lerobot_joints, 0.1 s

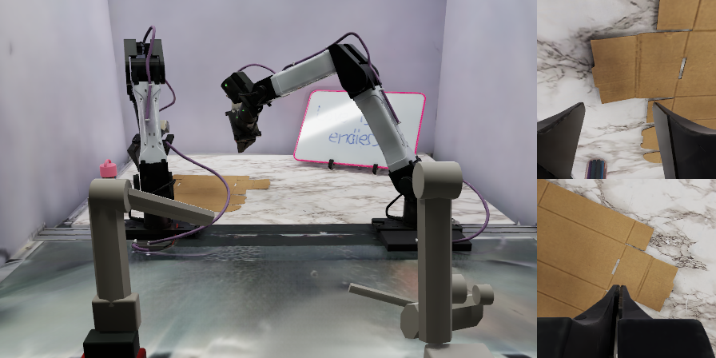R joints 59 121 98 -20 32 22, 346 123 132, 76 26 -59, 36 -93 5, 0. L joints 14 114 87 -50 7 17, 382 400 64, 23 -6 -97, -7 -100 4, 70. Camera -1078 50 461, 96 -1 -29, -1 -100 0
{"right_j1.pos": 59.0, "right_j2.pos": 121.3, "right_j3.pos": 97.8, "right_j4.pos": -19.9, "right_j5.pos": 31.8, "right_j6.pos": 22.5, "right_grip.pos": 0, "left_j1.pos": 14.3, "left_j2.pos": 114.3, "left_j3.pos": 87.2, "left_j4.pos": -50.2, "left_j5.pos": 7.5, "left_j6.pos": 17.4, "left_grip.pos": 81}

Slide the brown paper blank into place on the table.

{"right_j1.pos": 59.8, "right_j2.pos": 128.0, "right_j3.pos": 105.4, "right_j4.pos": -24.0, "right_j5.pos": 29.2, "right_j6.pos": 25.6, "right_grip.pos": 0, "left_j1.pos": 13.4, "left_j2.pos": 115.2, "left_j3.pos": 88.9, "left_j4.pos": -49.4, "left_j5.pos": 5.9, "left_j6.pos": 15.8, "left_grip.pos": 80}
